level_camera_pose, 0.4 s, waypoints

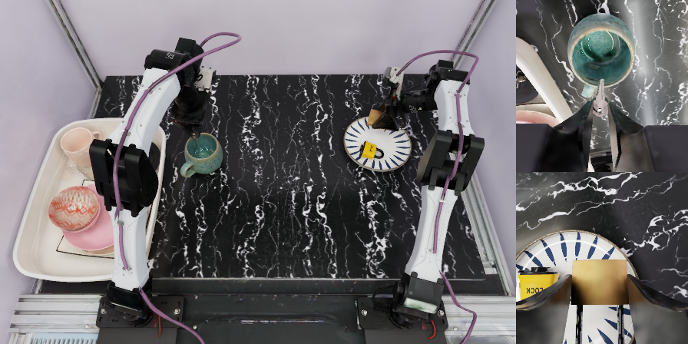R 335 882 713, -80 53 28, 34 2 94, 57. L -179 791 601, 8 97 24, 96 -1 -27, 19. Camera 962, -2 86 51, 100 2 0
R584721428420553528534502594057 L455698400508597524596499473019

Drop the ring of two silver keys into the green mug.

R582722427417549527534507594017 L455698401507597525597500474000
